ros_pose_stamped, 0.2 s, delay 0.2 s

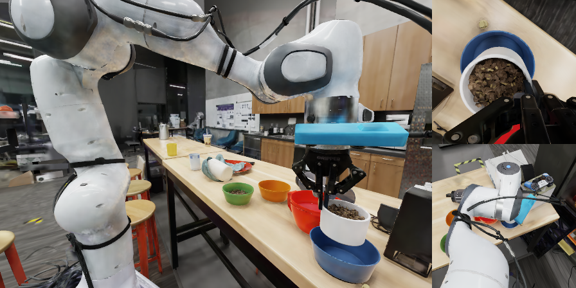R 461 208 131, 0 0 -100, -100 -8 0, 6. Camera 440 -202 320, -50 85 -15, 87 50 -3
pose: {position: {x: 0.4605, y: 0.2077, z: 0.1314}, orientation: {x: -0.734, y: 0.680, z: -0.002, w: 0.001}}
gripper: {position: 0.0060}

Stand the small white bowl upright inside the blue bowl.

pose: {position: {x: 0.4615, y: 0.2093, z: 0.1116}, orientation: {x: -0.734, y: 0.680, z: -0.002, w: 0.000}}
gripper: {position: 0.0004}
